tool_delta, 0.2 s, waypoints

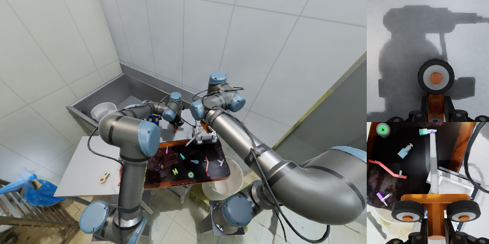R 167 671 548, 1 100 -1, -44 1 90, 23. L -41 918 704, 0 100 0, 96 0 -29, 22. Camera 951, 2 77 63, 100 -2 0

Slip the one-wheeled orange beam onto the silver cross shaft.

R500501499500500500477 L500501500500500500478
